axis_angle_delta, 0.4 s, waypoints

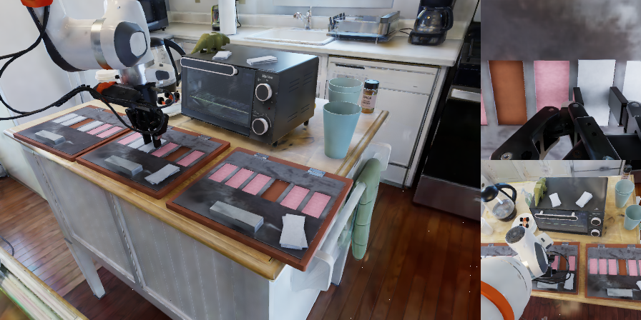R 482 40 29, 0 0 -100, 0 100 0, 33. Camera 1 -567 410, 71 47 -52, 54 -84 -3

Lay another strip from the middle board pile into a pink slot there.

position: 0.2 0.2 0.0; rotation: -0.41 0.17 0.90 0.2; gripper: 0.0
